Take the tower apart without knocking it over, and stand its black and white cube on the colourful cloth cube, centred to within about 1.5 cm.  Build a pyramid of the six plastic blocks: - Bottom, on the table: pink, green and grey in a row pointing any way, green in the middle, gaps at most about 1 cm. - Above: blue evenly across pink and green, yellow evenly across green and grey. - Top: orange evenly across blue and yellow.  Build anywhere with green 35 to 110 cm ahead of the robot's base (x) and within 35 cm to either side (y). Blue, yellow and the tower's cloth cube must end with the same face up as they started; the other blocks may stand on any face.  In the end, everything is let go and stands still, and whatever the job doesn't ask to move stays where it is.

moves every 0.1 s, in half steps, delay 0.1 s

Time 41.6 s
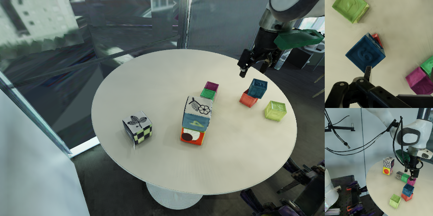C546 R588588374499600497408498461087e621466275

R634506428507392497500
R631538434508394500500
R628562437508398500500
R592578460509428498500
R557582482507456497500
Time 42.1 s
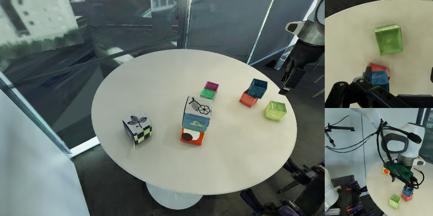C546 R611594359499600497451497413087e630462266

R524566503507478497500
R508554520507490497500
R504536528507496497500
R502522529
R500512529
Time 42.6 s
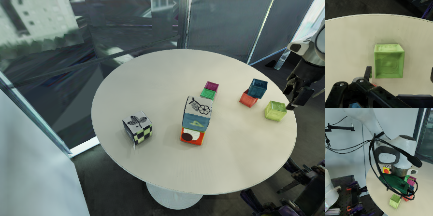C546 R616604355500600498463498407087e630463268

R500504529
R500504529
R501504525
R500504520
R501502516
